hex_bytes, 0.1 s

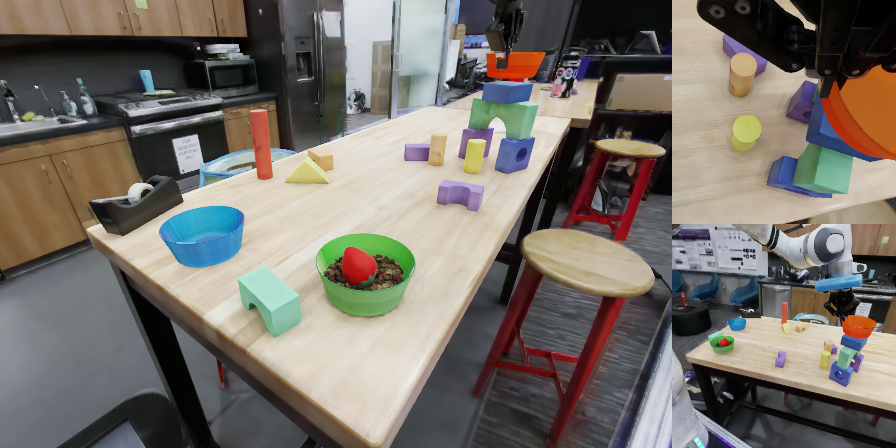R 358 40 778, 19 97 16, 72 -24 66, 3. Camera 276, -1 48 88, 100 2 0

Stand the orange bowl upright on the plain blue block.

800800800800800800FF2
